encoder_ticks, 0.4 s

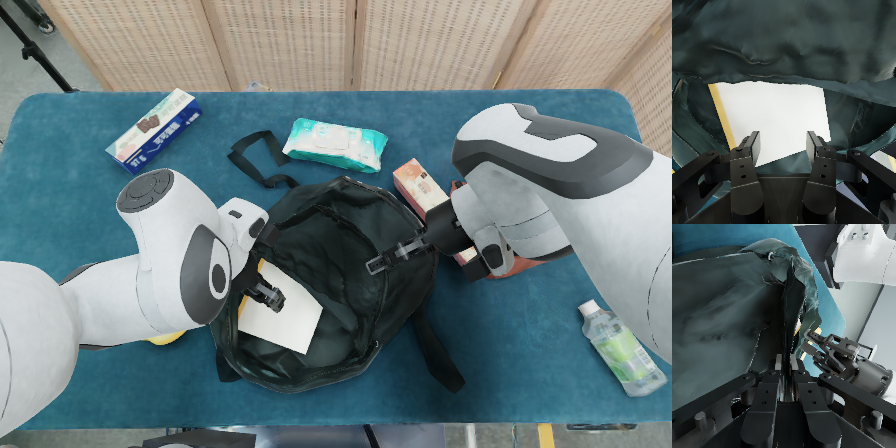R joints 5 3 -1 -143 54 113 65, 370 -58 169, -29 72 -63, -47 46 75, 6. L joints -30 -8 16 -163 -30 148 -6, 315 130 96, -14 -27 -95, -43 -85 31, 46. Camera 165 -9 841, 37 4 -93, 9 -100 0
2106,2086,2042,420,2664,3334,2786,6,1712,1959,2225,189,1703,3734,1982,46

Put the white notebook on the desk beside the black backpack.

2106,2086,2042,420,2664,3334,2786,0,1729,1969,2095,111,1867,3901,1645,70
